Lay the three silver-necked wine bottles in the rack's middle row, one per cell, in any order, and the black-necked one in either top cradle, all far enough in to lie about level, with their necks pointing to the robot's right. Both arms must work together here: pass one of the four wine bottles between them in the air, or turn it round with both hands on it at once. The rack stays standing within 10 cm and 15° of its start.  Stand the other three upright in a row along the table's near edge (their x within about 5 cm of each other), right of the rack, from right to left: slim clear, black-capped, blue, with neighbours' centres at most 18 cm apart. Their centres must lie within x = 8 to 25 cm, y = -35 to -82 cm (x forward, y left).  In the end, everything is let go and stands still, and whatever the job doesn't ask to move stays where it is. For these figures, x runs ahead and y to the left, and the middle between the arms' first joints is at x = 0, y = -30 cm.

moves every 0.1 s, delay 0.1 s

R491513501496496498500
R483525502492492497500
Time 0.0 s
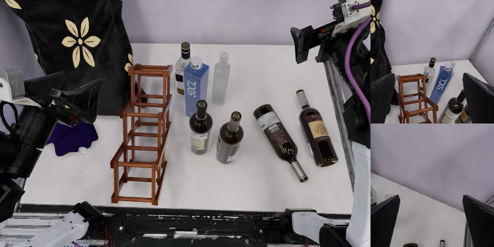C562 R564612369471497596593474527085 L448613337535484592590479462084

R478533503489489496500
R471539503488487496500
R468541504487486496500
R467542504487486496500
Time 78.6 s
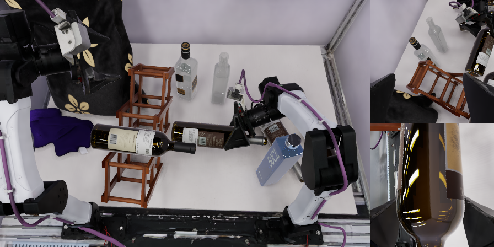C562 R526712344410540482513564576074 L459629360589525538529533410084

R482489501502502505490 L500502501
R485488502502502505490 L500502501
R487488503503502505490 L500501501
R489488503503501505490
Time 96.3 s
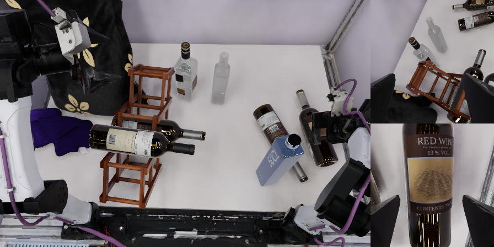C562 R612728358492580560599501512085 L459629360589525538529532410084

R499510522503501497500
R497510522503500498500
R496514521
R497513519
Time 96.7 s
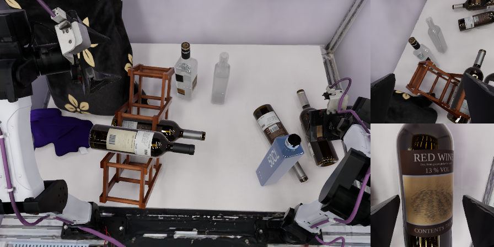C562 R612733363493579560599500512085 L459629360589525538529532410084

R498510518503501498500
R498507516503500498500
R497505514
R496505512502499499500
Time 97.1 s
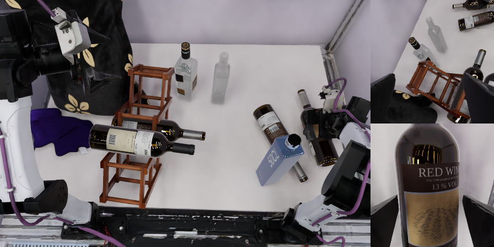C562 R612737366493579561599500511085 L459629360589525538529532410084

R495506511
R494507510501499500500
R494505509
R495502507500499500500
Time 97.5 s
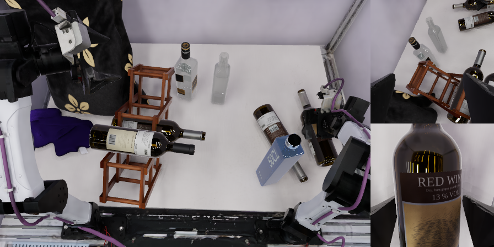C562 R612739367493579560599500512085 L459629360589525538529532410084

R495500505
R495499505
R496498505
R496498505
R496498505
R496498505
R496498505
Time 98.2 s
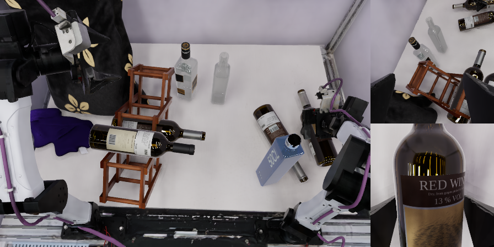C562 R611740367492580560599500512085 L459629360589525538529532410084

R498498504501499500460
R501498503501500500460
R501498502501500500460
R501498502501500500460
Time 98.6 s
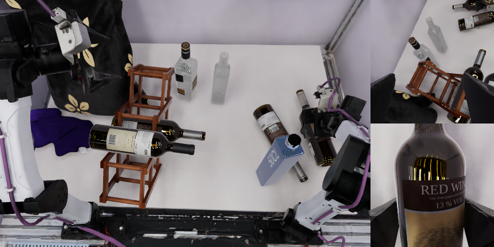C562 R610740368492580560599500513074 L459629360589525538529532410084

R501498502501500500460
R501498502
R501498502
R501498502
R501498502
R501498502
R501498502
R501498502
R501498502
R501498502
R501498502
R501498502
R501498501
R501498501
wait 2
R501484505503499499490 L499500502501499500500
R502469508505499498490 L499499504
R502465509506499498490 L499499504501498500500
R501453512509499498490 L500496508503495501500
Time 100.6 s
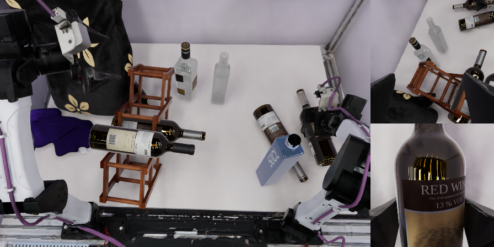C562 R611738369492580560599500513074 L459629361589525538529533410084

R498444512511500499490 L501493511506492501500
R496439511512500500490 L502492513507490502500
R489436512514501503490 L506489511509489501500
R481437512515501506490 L510486510511488500500
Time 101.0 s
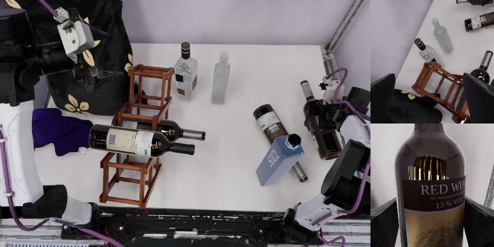C562 R611729372492576564599500512074 L460627362587524543532537413084

R474440511515501509490 L512487510511487499500
R476452509512500508490 L508488511509488498500
R472451511513500508490 L506488512509487497500
R471448512514500509490 L507491512509487497500
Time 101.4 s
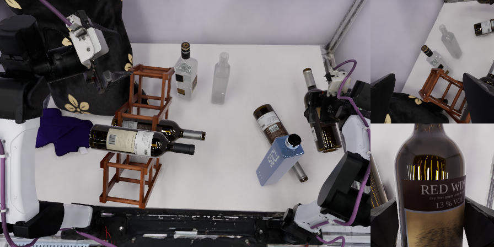C562 R606718374489570571599505510074 L465624361585519549537545419084

R467442513516500510490 L511495511509488497500
R473446512515500507490 L508493509508490497500
R472443513516500507490 L506490510509489496500
R471442513517500508490 L506490510510488495500
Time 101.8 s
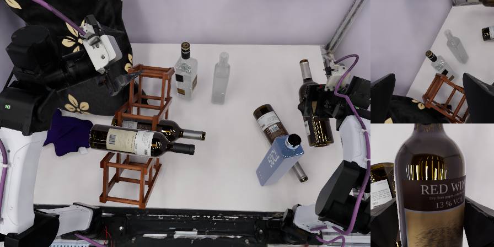C562 R599710376484564575599514509074 L470624360583515554541550424084

R468438514518500509490 L510493509510488495500
R474443514518500507490 L507493508508490495500
R474438515519500507490 L505489509510489494500
R473435516520500508490 L505489509511488494500
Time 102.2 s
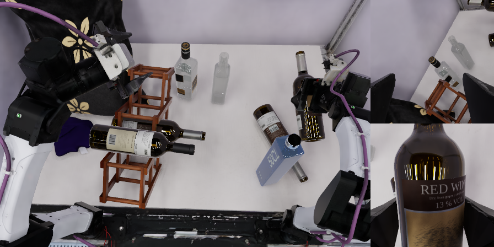C562 R591702378480558579597522508074 L475624359581509558545554429084

R469431516521500509490 L509492508511487493500
R474437514520499507490 L507490507509489494500
R473433512521500507490 L503488509511488494500
R473431512522500508490 L503487509512487494500
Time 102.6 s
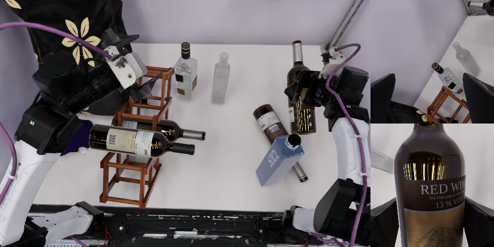C562 R584694381476551583595529509074 L480624358578503562550558435084

R469427512523500509490 L506491507513487494500
R475433511521500507490 L504490505511489495500
R476429510522501507490 L502488506512488494500
R477427510523502508490 L501487506512488493500
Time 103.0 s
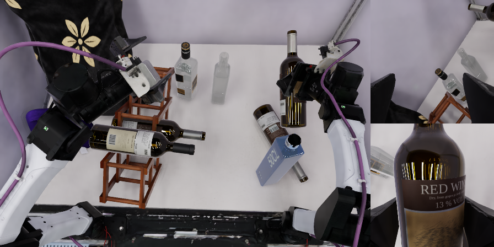C562 R576686383471542586592537513074 L484624357575496566554561442084

R472423509524503510490 L504489503513487492500
R479430507522503507490 L502490503510489493500
R488437506520503505490 L496488506508490493500
R488434505521504506490 L495487505509489492500
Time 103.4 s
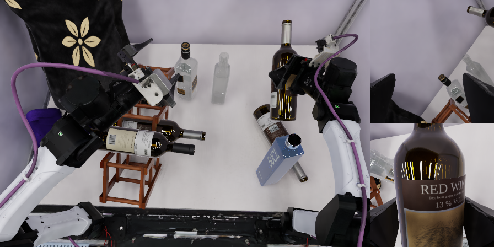C562 R568678385468534588588544516074 L488624356572489569558564449084

R483429505522504508490 L500490503510489492500
R474421504524503510490 L506495500510489492500
R479424502524502508490 L503494500508490493500
R489430501523503506490 L496491504507490493500
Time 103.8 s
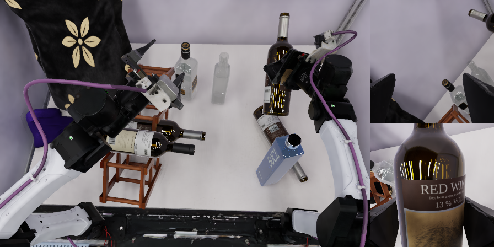C562 R562672386466528590585549517074 L491624355568482571563564456084

R490428500523504508490 L496491504507489493500
R483423500524504510490 L501495501508489492500
R484427499523504509490 L503499501506491494500
R479420498525503511490 L505501500506491493500
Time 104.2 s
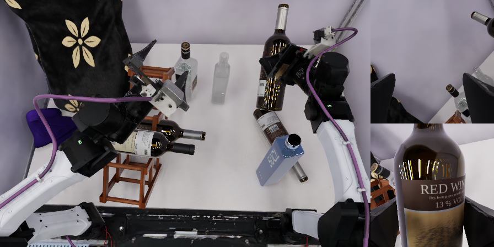C562 R558666387465521591583553519074 L493622353564474573568564463084

R490428498523504508490 L500499505505491494500
R495433497522505507490 L498500505504492495500
R491427496523504509490 L502502502504491495500
R484420495525504512490 L506504499505490494500
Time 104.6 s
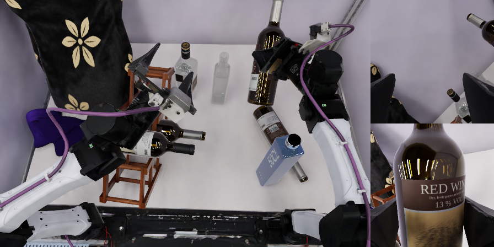C562 R553660388464514592579557522074 L494621353559468574572563470084

R485423494524503511490 L506505499504492495500
R482417494526503513490 L507507500504491495500
R492427494523504511490 L500504503503491495500
R497434495521505510490 L497501502503492495500
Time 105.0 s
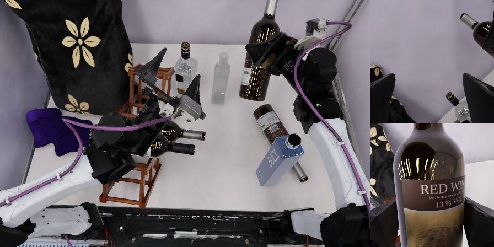C562 R546653388462506593576560527074 L497622351556464574574563475084

R492430493522504512490 L501504499503492495500
R486423492523504515490 L504507496504491494500
R487426492523504514490 L505509498503493495500
R484420491524503516490 L506511498503492495500
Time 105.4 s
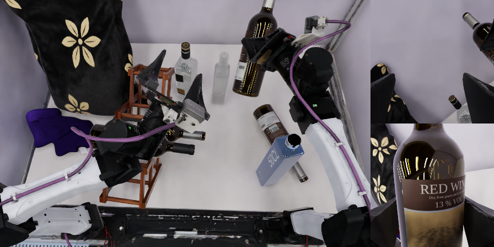C562 R542647388463499593572563530074 L499622349552458575577560480084

R494431493522505514490 L500508500503492496500
R491428492521505516490 L501506496504491494500
R487424488522504518490 L505509493504492495500
R491429488521504516490 L503510496502493496500
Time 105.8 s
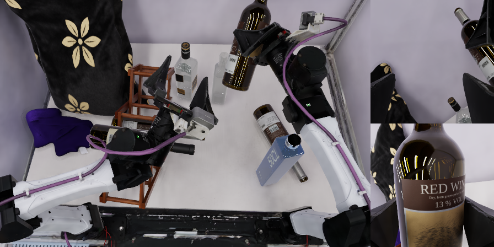C562 R536639388463490592568565535074 L501623347547454575580559486084

R489424485522503518490 L503512496502492496500
R498431486520504517490 L498509498501492496500
R496429484520505518490 L501511496502493496500
R495429481520504519490 L504514496501494498500
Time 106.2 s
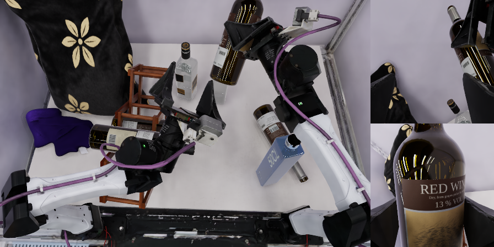C562 R529631387463480591562568540074 L504624344542449575582556492084

R495430480520504519490 L504516496501495498500
R497431480519503519490 L504516497500495499500
R502434481518504518490 L502515498500495499500
R506439483517504517490 L502513499499496499500
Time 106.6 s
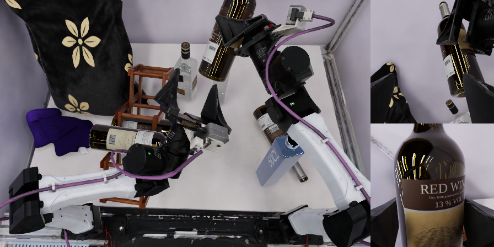C562 R523625385463474589557569544074 L505626343540447575583556495084

R507442482516504516490 L504513501499497500500
R507445482516503515490 L506514503
R507447482515503514490 L508515504498499502500
R507447481515503514490 L510515505498499503500
